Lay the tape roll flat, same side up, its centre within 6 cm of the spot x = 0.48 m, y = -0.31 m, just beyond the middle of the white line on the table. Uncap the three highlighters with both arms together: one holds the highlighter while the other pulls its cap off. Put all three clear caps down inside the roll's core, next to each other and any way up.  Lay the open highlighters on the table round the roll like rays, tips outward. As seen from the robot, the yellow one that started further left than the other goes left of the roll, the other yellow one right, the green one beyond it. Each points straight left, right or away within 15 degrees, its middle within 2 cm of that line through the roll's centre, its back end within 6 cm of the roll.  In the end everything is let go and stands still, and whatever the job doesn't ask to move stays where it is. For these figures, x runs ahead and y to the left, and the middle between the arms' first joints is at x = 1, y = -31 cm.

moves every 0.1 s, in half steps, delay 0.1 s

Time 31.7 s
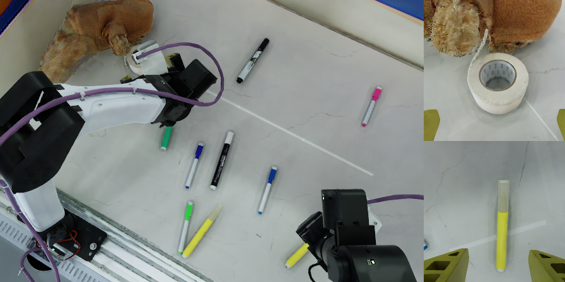C574 R554668251514599510564499423049 L460676352456549575586501550094

R498502489 L505498504
R500500493 L503500501
hold
hold
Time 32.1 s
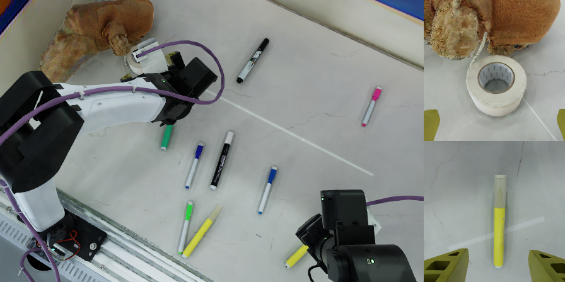C574 R554669249513599508563498423049 L460675353456549575586500551094

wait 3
R503510512506498499500 L493508508502496499500
R503522521509498499500 L486516520502492499500
R506550526512498500500 L476526537502484499500
R509570534513496499500 L470530552503478498500
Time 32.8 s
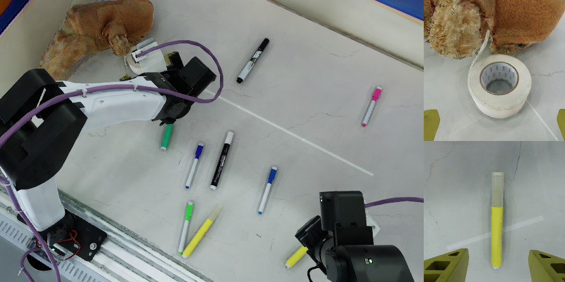C574 R554671249513599507563497423049 L459677354454549574585502553094

R509576532512498500500 L473526553503478498500
R508568530512496500500 L473524546502480499500
R504546527512496500500 L479516528501486502500
R504532523511496498500 L483510519501490502500
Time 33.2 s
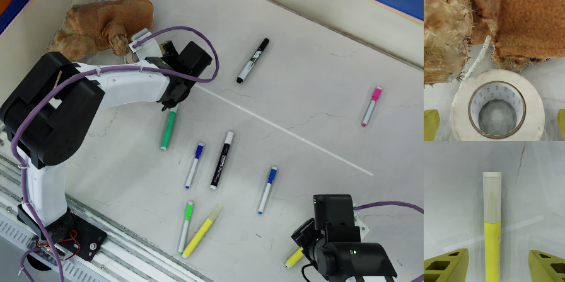C574 R555683248513599505563496422049 L454683363446550568578500562094

R503518521509496499500 L490504506
R503516517506496499500 L495500503
R502510515506496499500 L496498500
R502506515506496499500 L496498500
